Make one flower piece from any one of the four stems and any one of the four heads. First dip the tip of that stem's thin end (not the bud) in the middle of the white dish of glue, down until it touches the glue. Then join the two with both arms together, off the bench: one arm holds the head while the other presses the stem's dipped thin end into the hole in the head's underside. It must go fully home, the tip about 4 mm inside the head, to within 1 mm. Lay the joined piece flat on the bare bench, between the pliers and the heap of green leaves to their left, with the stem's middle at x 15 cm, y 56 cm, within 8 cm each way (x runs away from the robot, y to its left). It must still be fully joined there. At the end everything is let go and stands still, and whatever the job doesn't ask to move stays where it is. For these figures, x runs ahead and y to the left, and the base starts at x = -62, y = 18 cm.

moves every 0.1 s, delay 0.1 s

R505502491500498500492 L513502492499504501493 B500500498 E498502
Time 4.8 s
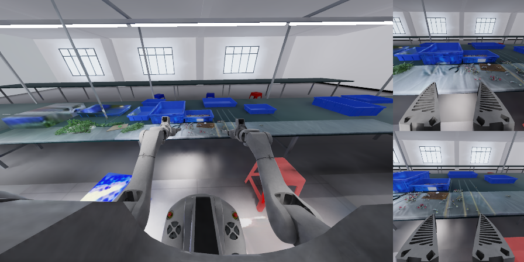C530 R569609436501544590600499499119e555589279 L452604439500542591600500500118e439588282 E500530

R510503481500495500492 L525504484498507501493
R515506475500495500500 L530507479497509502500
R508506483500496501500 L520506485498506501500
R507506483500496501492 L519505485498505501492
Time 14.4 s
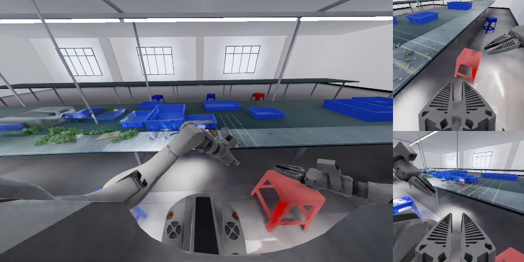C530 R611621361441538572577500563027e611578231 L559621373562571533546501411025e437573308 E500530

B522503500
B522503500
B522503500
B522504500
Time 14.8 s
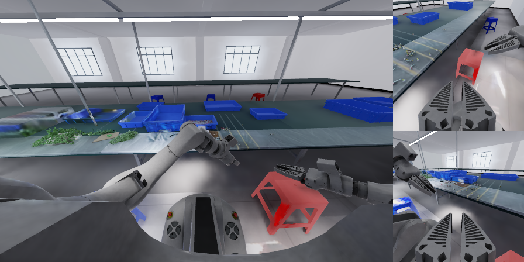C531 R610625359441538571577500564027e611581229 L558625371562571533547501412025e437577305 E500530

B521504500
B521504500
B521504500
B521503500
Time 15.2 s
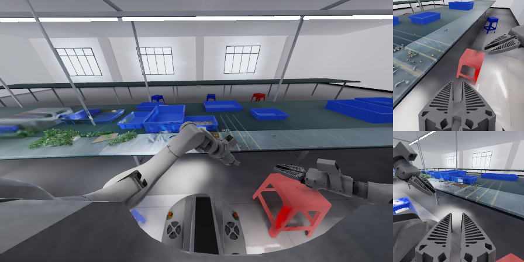C530 R613623359441538571577500564027e614580229 L561623370562571533547501412025e440575304 E500530

B522503500
B522503500
B522503500
B522504500
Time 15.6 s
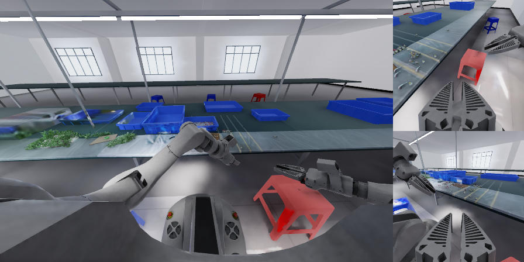C530 R610623358442538572578500563027e610579227 L558623370562571533546501411025e437575305 E500530

B522504500
B521504500
B521504500
B521503500
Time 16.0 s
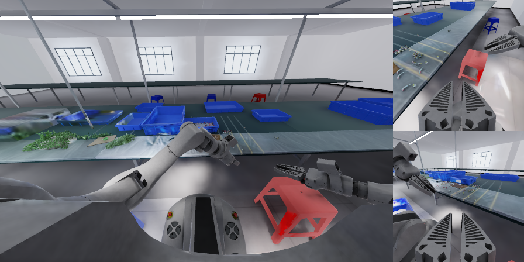C530 R613625361441538571577500564027e614581231 L561625373562571533547501412025e440577307 E500530

B521503500
B522503500
B522503500
B522504500
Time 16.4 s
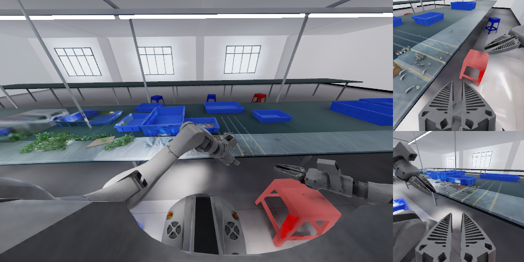C530 R611629359442538572578500563027e610585228 L559629371562571532546501411025e437581306 E500530

B522504500
B522504500
B522504500
B522503500
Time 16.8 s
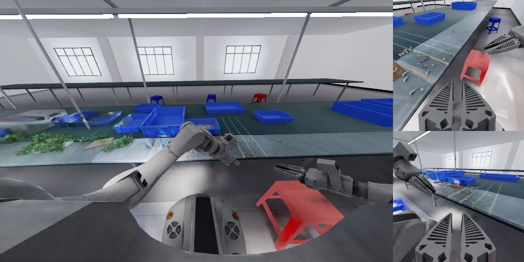C531 R613620355442538572578500563027e612577225 L561621367562571532545501411025e439573303 E500530

B521503500
B521503500
B521503500
B521504500
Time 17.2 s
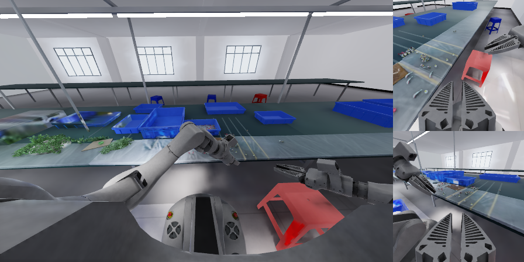C531 R610626358441538571577500564027e610582228 L558626370562571533546501411025e437578305 E500530

B522504500
B522504500
B522504500
B522503500
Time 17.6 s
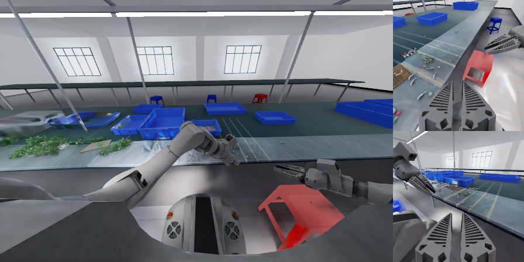C530 R610624358442538572578500563027e610581228 L558624370562571532545501411025e437577307 E500530

B522503500
B521503500
B521503500
B521504500
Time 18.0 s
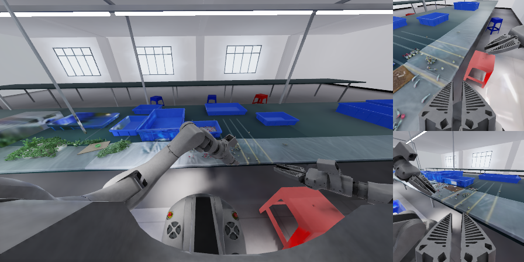C531 R610624357441538571577500564027e611581227 L558624369562571533546501411025e437577304 E500530

B521504500
B522504500
B522504500
B522503500
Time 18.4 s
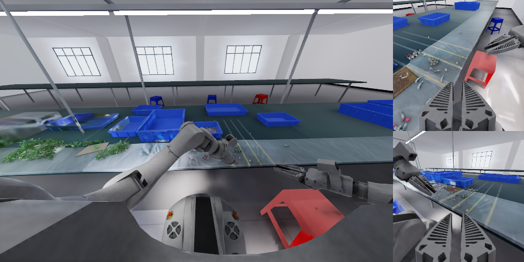C531 R611625358441538571577500564027e612582228 L559625370562571533546501411025e438578305 E500530

B522503500
B522503500
B522503500
B522504500
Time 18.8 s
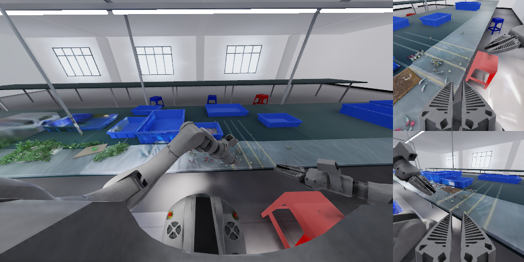C531 R613622360441538571577500564027e614579230 L561622372562571533546501411025e440574307 E500530

B521504500
B521504500
B521504500
B521503500
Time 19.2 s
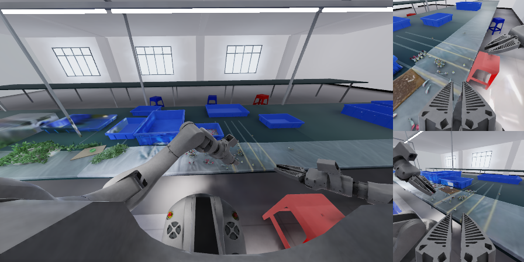C531 R609626357442538572578500563027e608583227 L557626369562571532546501411025e435578305 E500530

B522503500
B522503500
B517503500
B512503500
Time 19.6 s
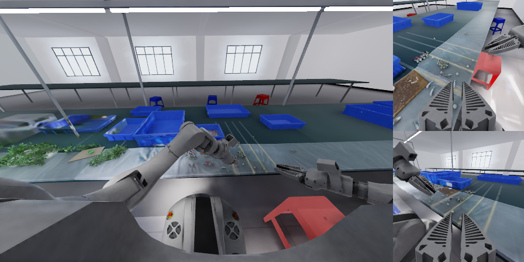C530 R610623357442538572578500563027e609580227 L558624370562571532545501411025e436576306 E500530

B507502500
hold
hold
hold
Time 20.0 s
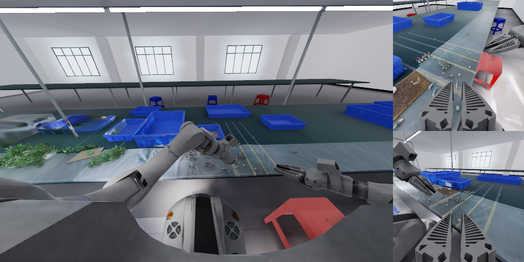C531 R611625356441538571577500563027e612582226 L560626368562571533546501411025e438577303 E500530

hold
R495510507 L504510504500504500500
R491518513 L506518507500506500500
R492519515 L502518512500505500500
R495517512e500502508 L501514511501504500500
R497514508e502499505 L501510509
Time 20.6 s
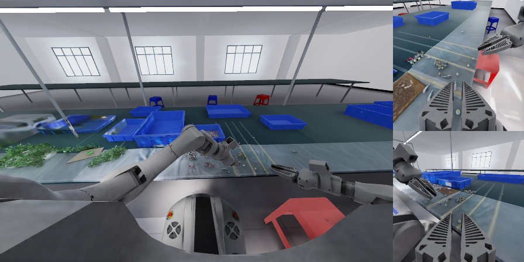C531 R608631360441537571577501564027e610584229 L563632368565571527539500408025e436574306 E500530

R498509507 L501508506
R497505507 L501508503e499494505
R497504506 L502507502e498493505
R498505505 L499505505
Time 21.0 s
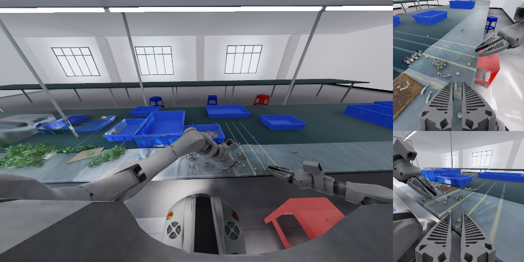C531 R606635363441538571577500564027e611585232 L564635370565571527538500407025e436572307 E500530

R498506504 L500504503
R498507504e502498501 L501505501
R498508503e502498501 L502506501
R500502504 L502505501
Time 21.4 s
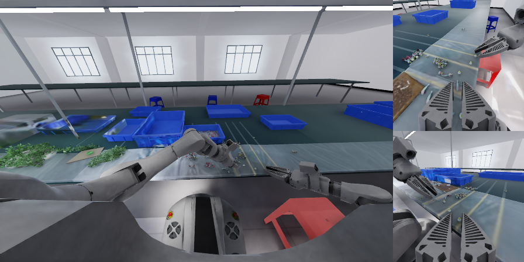C531 R605638364441538571577500564027e610585233 L564637371565571527538500408025e436572308 E500530

R500499503 L501502501
R500499502
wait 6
R502501501
R504503502
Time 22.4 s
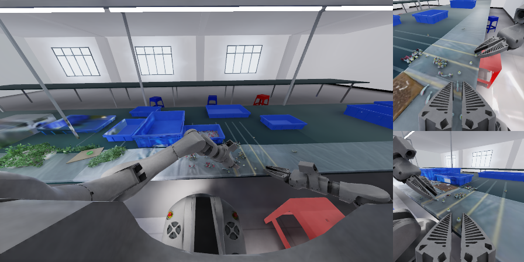C531 R605638365441538571577500564027e611585234 L564638371565571527538501408025e437572308 E500530

R502501502
R500501501
R500502500
R500503499
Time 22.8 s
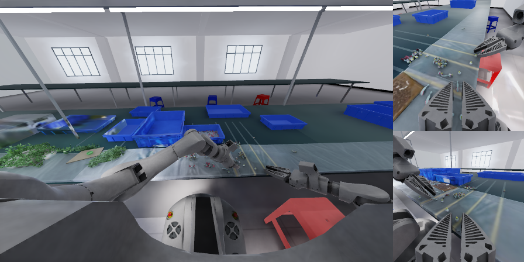C531 R606639365441538572577500563027e611585235 L564638371565571527538501408025e437572308 E500530

R499503499e503497498
R499504499e504497498
R502503499
R501503499
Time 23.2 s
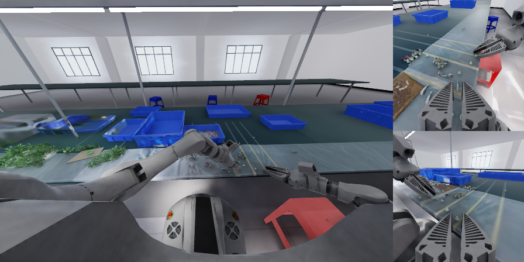C531 R606640365441538572577500564027e611585235 L564638371565571527538501408025e437572308 E500530

R500502499
R500502500
R500502500
R500500500
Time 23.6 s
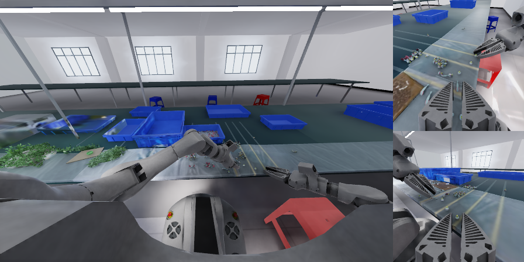C531 R606640365441538572577500564027e611585235 L564638371565571527538501408025e437572308 E500530

hold
hold
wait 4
L500503501
L500504501500499500500
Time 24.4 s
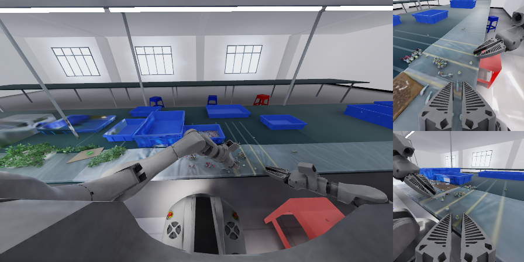C531 R606640365441538571577500564027e611585235 L564638371565571527538501408025e437572308 E500530

L501504501
L501504501
L500503502
L500502501
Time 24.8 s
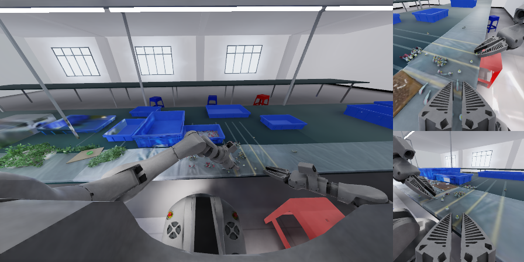C531 R606640365441538571577500564027e611585235 L564640371565571528539500408025e437572308 E500530

L500501501
L500502501
L500502501
L500502501
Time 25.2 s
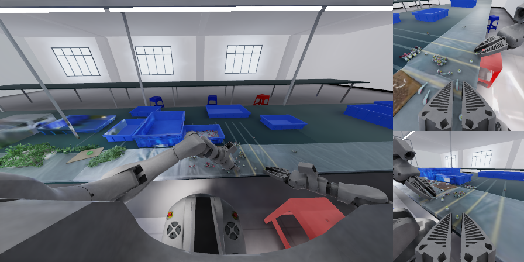C531 R606640365441538571577500564027e611585235 L564641371565571528539501408025e437573307 E500530

L500502501
L500500500
hold
L499499500
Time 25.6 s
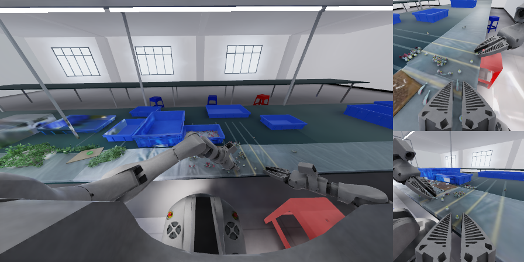C531 R606640365441538571577500564027e611585235 L564641371565571528539501408025e437573307 E500530

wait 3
R500499501
R500498501
R499499502
R498502502
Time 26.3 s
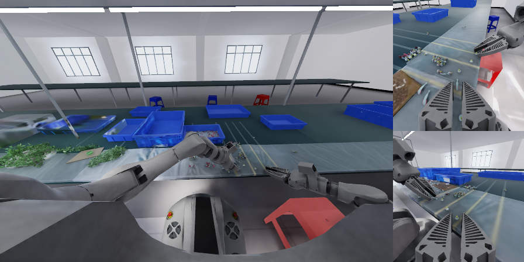C531 R606640366441538571577500564027e611585235 L564641371565571528539501408025e437573307 E500530

R498502502
R499501501
hold
hold
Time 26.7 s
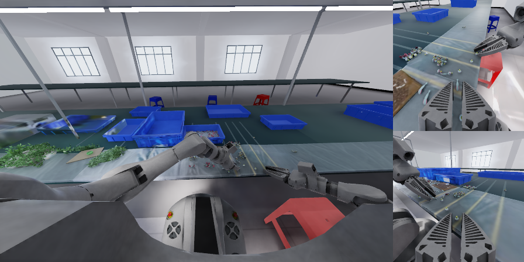C531 R606640366441538572577500563027e611585235 L564641371565571528539501408025e437573307 E500530

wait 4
R499501500500500500473 L500500500500500500475
R499501500500500500473 L500500500500500500475
R500500500500500500491 L500500500500500500493
R500500500500500500491 L500500500500500500493
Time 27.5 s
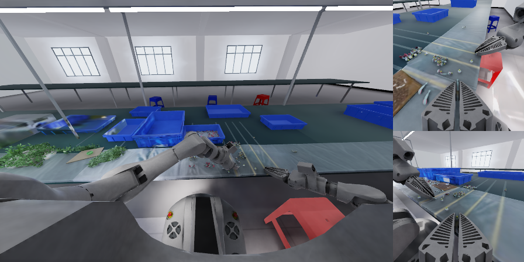C531 R606640366441538572577500563009e611585235 L564641371565571528539501408008e437573307 E500530

R500500500500500500491 L500500500500500500493
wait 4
R500495500 L500496500
R500490500 L500491500
R501492500 L499478503501501502493
R501496500 L497467505501501503493
R501497500 L499474505
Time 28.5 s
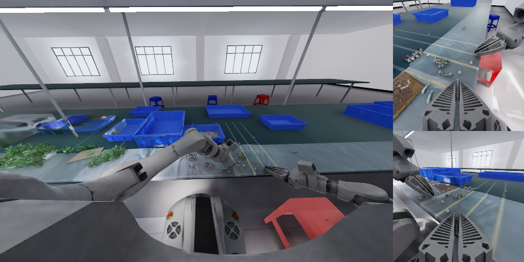C531 R605638366441538571577500564009e612584234 L563635371564572528539501408008e437570309 E500530

R501492501 L492487514501502504493
R502488501 L483494524501502506493e498468520
R501489500 L480493530502501507493
R500490499 L479492534503501507493
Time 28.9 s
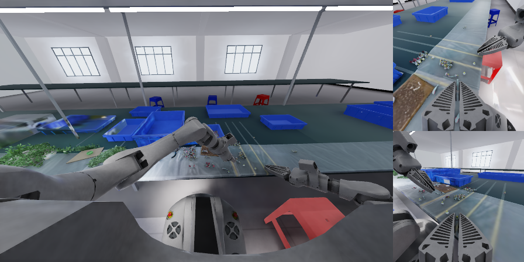C531 R606636366441538571577500564009e613583234 L559631376560576527536504407008e437562315 E500530

R500489500 L479494533503502507493
R500490500 L478495534503502506493
R500489500 L479495534503502506493
R500489500 L478495534503502507493
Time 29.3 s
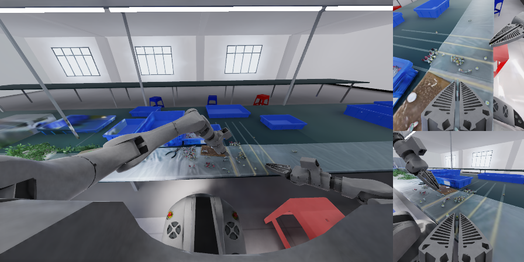C531 R606632366441538571577500564009e614582232 L551630388553580527533509406008e438550321 E500530

R499490500 L480494533503502507493
R499490500 L481493533503502506493
R500488500 L480494533503502506493
R500489500 L481494531503502506493
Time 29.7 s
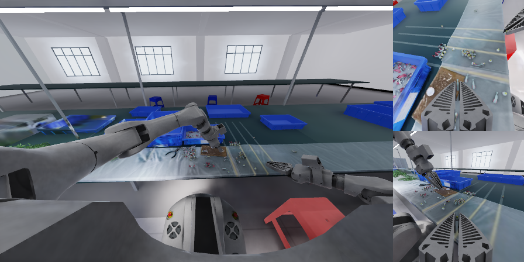C531 R606628366441538571577500564009e615580231 L542630399546585527529515405008e442540324 E500530

R500490499 L481494531503502507493
R500490499 L482495530502502507493
R499491500 L485494527502502506493
R499493500 L491495520502502504493
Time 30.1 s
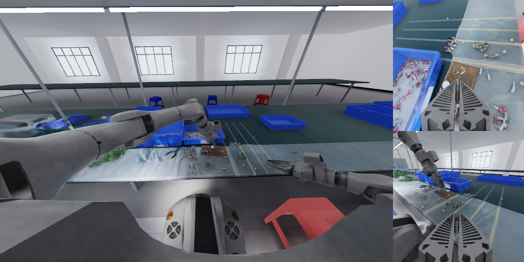C531 R606625366441538571577500564009e616579230 L534629410538588528526519405008e448532326 E500530

R500493500 L494502513502502503493
R500493500 L495509509502502504493
R499494500 L496510507501501504493
R499495500 L499508506501501503493
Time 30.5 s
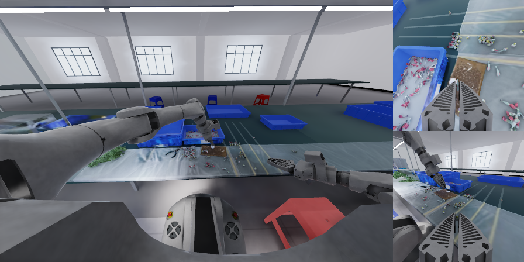C531 R606623366441538571577500564009e617578229 L531631415534589529523522405008e453529327 E500530

R500495501 L499506505501502502493
R500496501 L499505504501502502493
R500496500 L498505504
R500495500 L499505503501501502493
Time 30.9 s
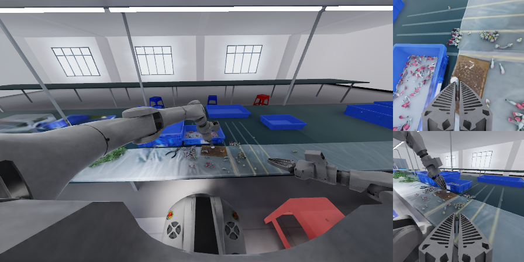C531 R606622366441538571577500564009e617578229 L530634417532590530522523405008e457529326 E500530

R499495500 L498506503501501503493
R499496501 L499505502
R500497501 L500502502
R500498501
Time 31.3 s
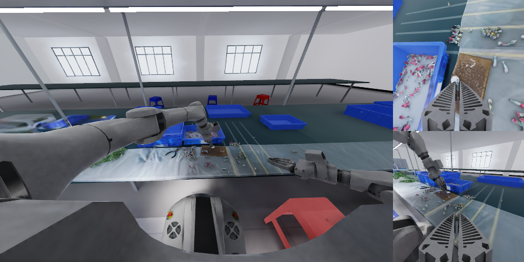C531 R605621366441538571577500564009e617577229 L529636418530590530521524405008e460530326 E500530

R500498501
R500498501
R500498500
hold
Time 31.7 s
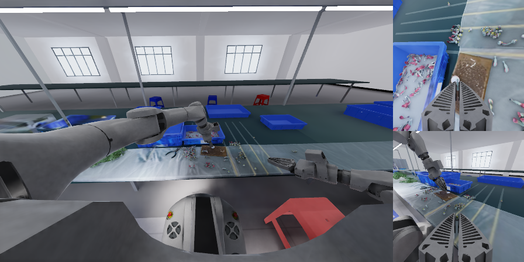C531 R605621366441538571577500564009e617577229 L529636418530590530521525405008e460530326 E500530

hold
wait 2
L500501502
L499502505
L499502506
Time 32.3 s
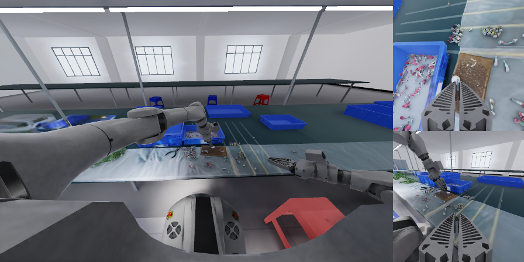C531 R605620366441538572577500563009e617577228 L529636419530590530520525405008e461529326 E500530

L500502506
L501501504
L501502502
L500502501
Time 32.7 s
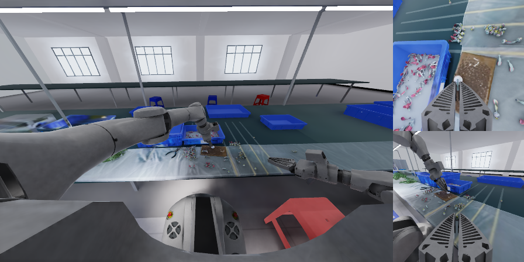C531 R606620366441538572577500563009e617577228 L529637421530590530520525405008e466529325 E500530

L500503500
L501503499
L501504499
L500505499
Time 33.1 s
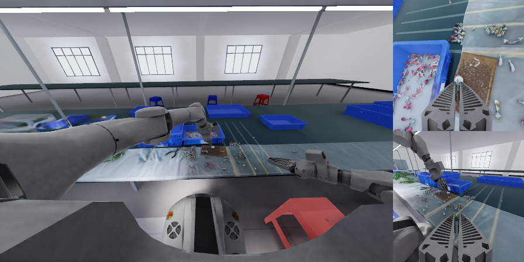C531 R606620366441538572577500563009e617577228 L529637421530590530520525405008e467529325 E500530

L500505498
L500504498
L500504499
L500500500
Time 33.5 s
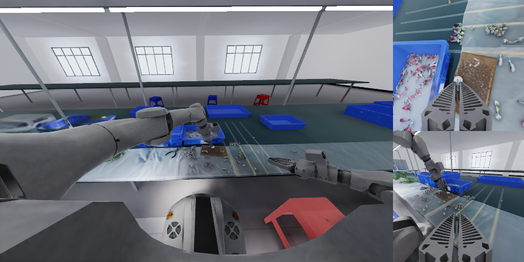C531 R606620366441538572577500563009e617577228 L529638421530590530520525405008e468529325 E500530

hold
L500499500
hold
hold
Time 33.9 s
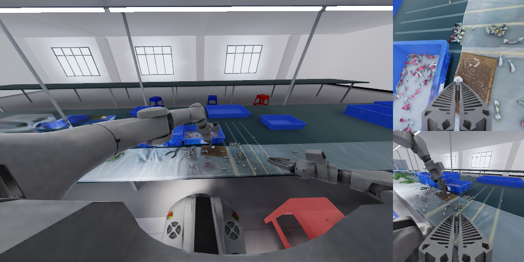C531 R605620366441538572577500563009e617577228 L529637421530590530520525405008e469529324 E500530

Le494501501
Le494501501
L501505496
L500502498
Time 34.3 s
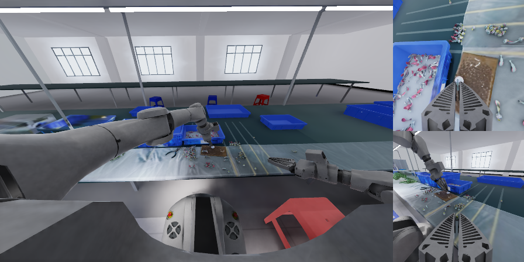C531 R605620366441538572577500563009e617577228 L529637422530590530520525405008e468529324 E500530

hold
hold
L498500501
R489497504497501504491 L499487499501500496493
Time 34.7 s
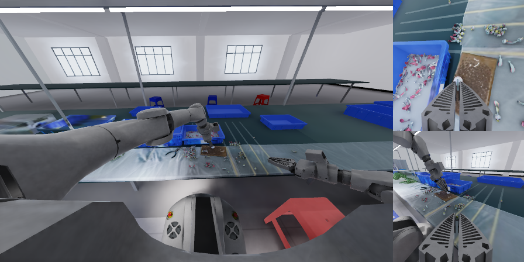C531 R605620366441538572577500563009e617577228 L529637421530590530520525405008e466530325 E500530

R489497504497501504491 L499485498501500495493
R482496505496500506491 L493479497501499494493
R478495506494501509491 L497474495502498492493
R471492509492501511491 L494479487503498488493
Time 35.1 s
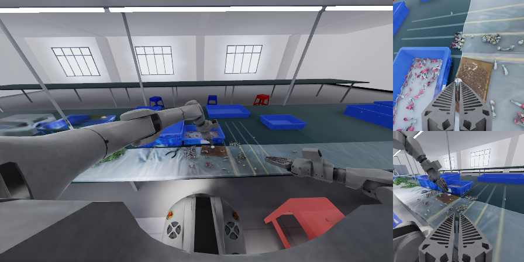C531 R600619367439537571578510562009e617577229 L530630420537587532522525406008e452532326 E500530

R467492510491501513491 L491490476502498485493
R476493508494501509491 L488501479501499490493
R476493509494501509491 L489503478501499489493
R469491510492502512491 L494496474502498485493
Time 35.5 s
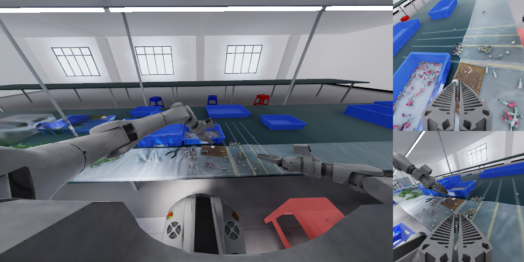C531 R590617371435535568576528558009e617578232 L529624413551578536528524407008e430541321 E500530

R476492509494501509491 L492501478502499489493
R475492508494501509491 L493503476502499489493
R469491511492502512491 L496495473503499485493
R475493508494501509491e490511513 L495501477501499489493
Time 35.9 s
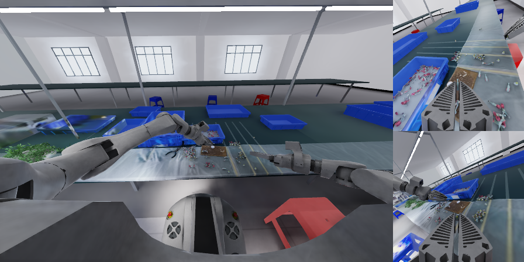C531 R579614374432532566572545552009e616580236 L527620405565565540535521409008e414551311 E500530

R475491509495501510491e488512515 L494503476501499489493
R470490511492502512491 L496495473503499485493
R475491509494501510491 L495501477501499489493
R475490509495500510491 L495502476501499489493e485518468
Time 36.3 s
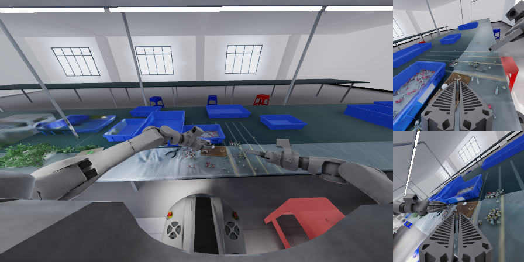C531 R569611377429528565566560545009e612584241 L525619396574552542539517410008e404559298 E500530

R469491511492501512491 L496493474503499485493e484520462
R476492509494501509491 L497501474501500489493
R476491509494502510491 L496502474501499489493
R469490510492502513491 L496493474503498485493
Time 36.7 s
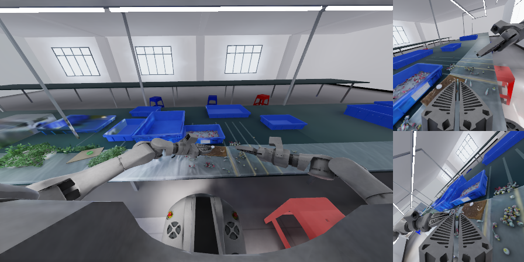C531 R560609380427524564557573538009e608588247 L523617388581537545543513411008e399565286 E500530

R473492508494501510491 L497498477501499488493
R475492509494501509491e478512514 L496498478501499488493
R472492509493501511491 L495493479503499487493
R474491508495501511491 L496498479502499489493
